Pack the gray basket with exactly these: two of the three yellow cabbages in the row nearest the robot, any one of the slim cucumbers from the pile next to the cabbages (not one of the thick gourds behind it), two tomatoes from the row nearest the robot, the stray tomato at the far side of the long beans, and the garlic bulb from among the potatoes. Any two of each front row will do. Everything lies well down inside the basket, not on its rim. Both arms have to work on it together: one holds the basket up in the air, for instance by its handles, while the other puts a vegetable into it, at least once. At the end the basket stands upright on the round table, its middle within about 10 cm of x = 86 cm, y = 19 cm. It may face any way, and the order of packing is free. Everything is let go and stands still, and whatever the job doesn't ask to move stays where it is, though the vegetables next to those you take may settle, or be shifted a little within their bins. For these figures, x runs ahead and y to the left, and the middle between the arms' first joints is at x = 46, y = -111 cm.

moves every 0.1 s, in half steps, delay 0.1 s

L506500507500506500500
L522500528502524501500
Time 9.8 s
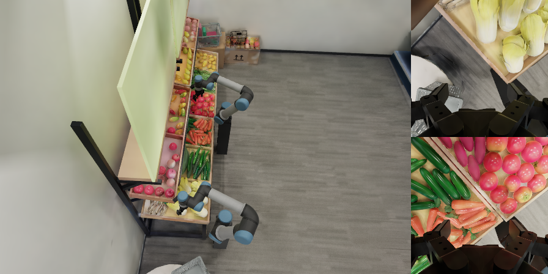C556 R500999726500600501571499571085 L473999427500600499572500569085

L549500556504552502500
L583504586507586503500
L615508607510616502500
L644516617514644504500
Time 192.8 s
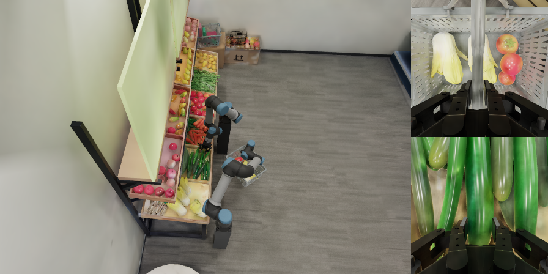C556 R510999613467585459406476525033 L626999594500600500444500583017

R502498501
R502498501
R500498500
R500500500
R503480504
R507462508
R516424514
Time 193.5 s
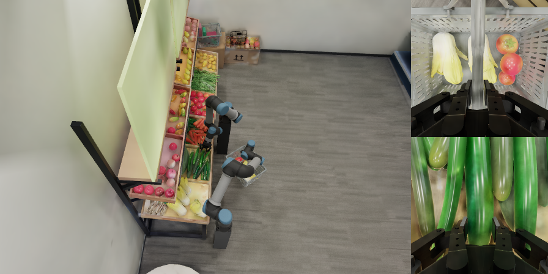C556 R510999613468585459406476525033 L626999594500600500444500583017

R523392517
R537370515501492503490
R549358512503484504490
R565356504503474504490
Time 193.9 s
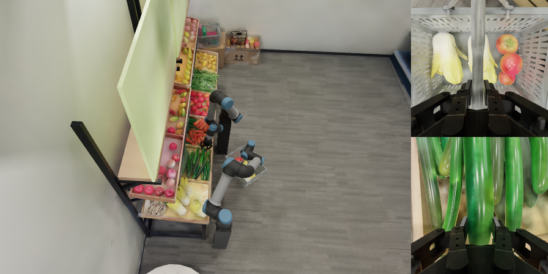C556 R513999615468585459406476524033 L626999594500600500444500583017

R576356498505466504490
R583358493505462504490
R588360491506458505490
R568394492505468504490
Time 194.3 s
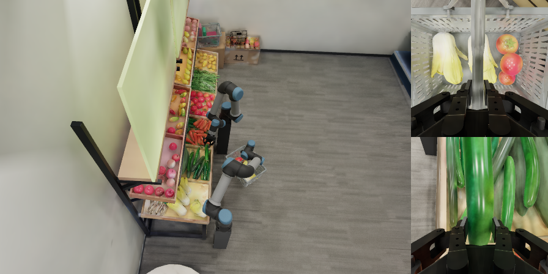C556 R521999615472586457404474512033 L626999594500600500444500583017

R546426495503478504490
R526458497501488503490
R511478496499494502490
R504488497
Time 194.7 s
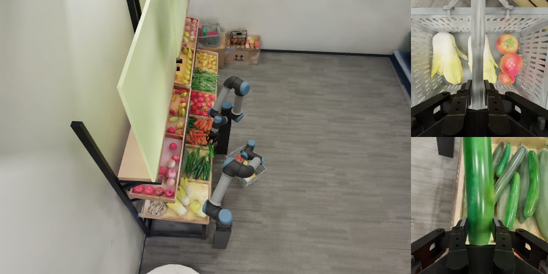C556 R528999614475586456404473501033 L626999594500600500444500583017

R500492496
R499496497
R497498496
hold
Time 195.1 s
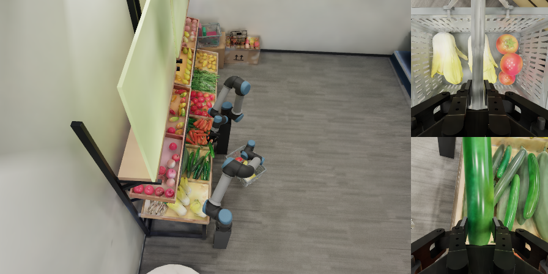C556 R529999614475586455404472500033 L626999594500600500444500583017

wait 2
R506506501503496499490
R524516505508488502490
R551532509514472502490
R583552517523454502490
R615572528531436504490
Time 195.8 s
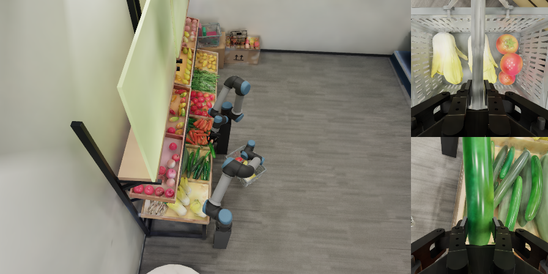C556 R531999614477587456404471494033 L626999594500600500444500583017

R644588541540420504490
R666598556544406505490
R678602573547396504490
R684602589547388502490
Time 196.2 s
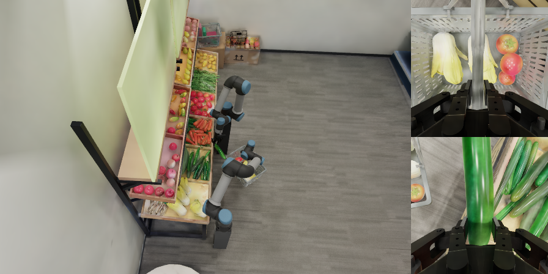C556 R546999617488592463412473462033 L626999594500600500444500583017

R680600600546386502490
R670592609544388501490
R654582610538394498490
R633570607535404497490
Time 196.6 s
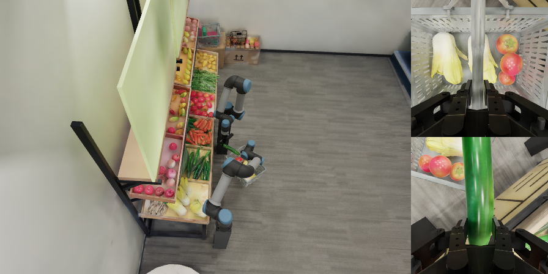C556 R568999627500598478440483422033 L626999594500600500444500583017

R608556595529420496490
R577542576521440497490
R550528553514462498490
R529518533510478498490
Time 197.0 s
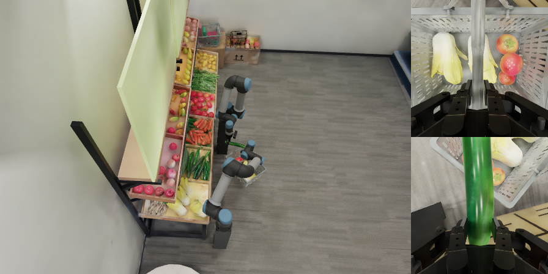C556 R581999638507599491471493405033 L626999594500600500444500583017

R517510521505488498490
R508506515504494500490
R506506511
R504504511
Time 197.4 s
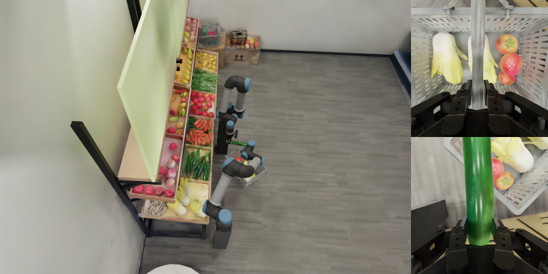C556 R584999640508600494477496403033 L626999594500600500444500583017

R503504508
R502502505
hold
hold
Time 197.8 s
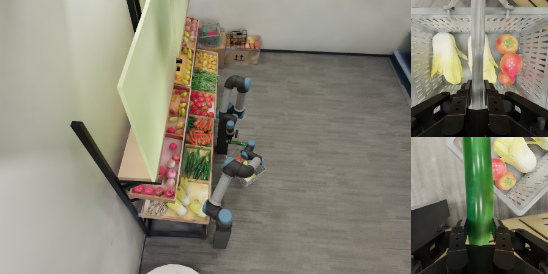C556 R584999641507600495478497402033 L626999594500600500444500583017

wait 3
R497500492498502499490
R496506480497506501490
R495514460496512503490
R493528435493518506490
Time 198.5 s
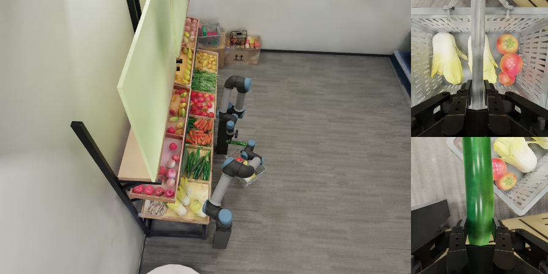C556 R584999641507600495477497403033 L626999594500600500444500583017

R494542409490526506490
R499560389488532507490
R507580373483538508490
R517600364481542509490
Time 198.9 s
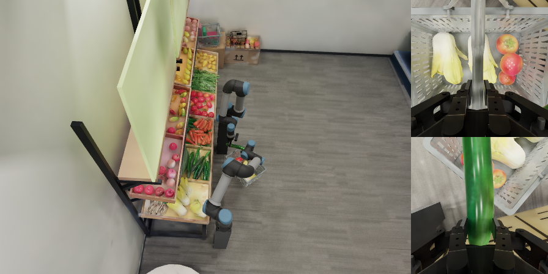C556 R584999632504600491468493406033 L626999594500600500444500583017

R529622363477546507490
R542640369476548504490
R555654382475550501490
R565664400472550498490
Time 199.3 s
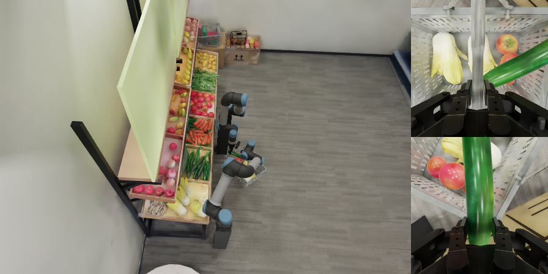C556 R586999616499598483451484414033 L626999594500600500444500583017

R572668423473548496490
R573666444474546494490
R572656465475540493490
R564638482477536492490
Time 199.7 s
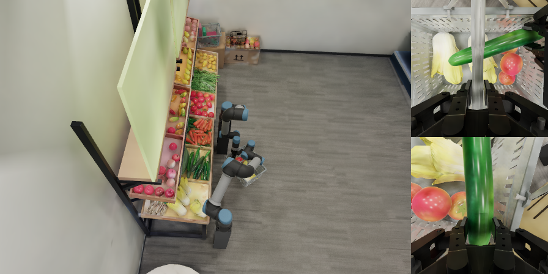C556 R594999605495596473435476428033 L626999594500600500444500583017

R554614494481528493490
R539584501486520493490
R525554503491512496490
R514532502495508497490
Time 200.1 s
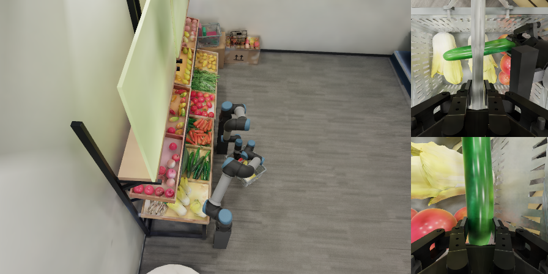C556 R601999604494594466426473439033 L626999594500600500444500583017

R508518502
R504510500
R503504499
hold
